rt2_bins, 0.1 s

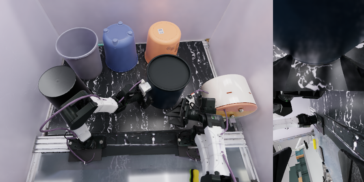R 95 -154 152, 33 87 -37, -12 -35 -93, 86. L 257 -53 81, 41 -84 -35, -89 -45 3, 87. Camera -160 20 937, 47 0 -88, -2 -100 -1

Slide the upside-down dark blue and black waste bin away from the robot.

0 128 127 127 128 137 125 6 134 119 128 128 128 127 4
